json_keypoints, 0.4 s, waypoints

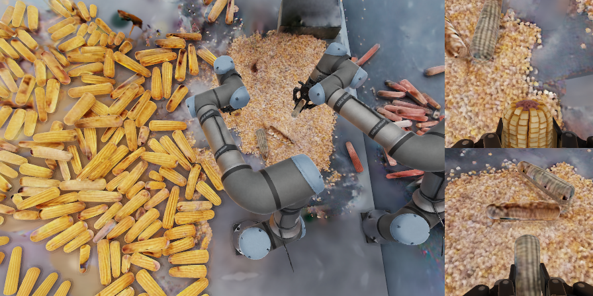R 575 14 114, -42 32 -85, 61 79 0, 29. L 584 319 133, -18 -16 -97, -29 95 -10, 51. Camera 124 416 1240, 25 -2 -97, -8 -100 0
{"right": {"points": [625.6, -25.2, 215.7, 560.4, -5.5, 114.0, 590.2, 32.9, 114.0]}, "left": {"points": [606.1, 338.1, 249.8, 573.8, 352.7, 129.7, 594.7, 284.9, 137.0]}}

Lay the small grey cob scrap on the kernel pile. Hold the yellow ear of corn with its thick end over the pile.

{"right": {"points": [744.2, -122.9, 193.6, 698.2, -77.9, 91.8, 714.2, -65.9, 91.8]}, "left": {"points": [659.0, 250.7, 248.3, 630.1, 222.9, 134.1, 654.9, 205.0, 136.3]}}
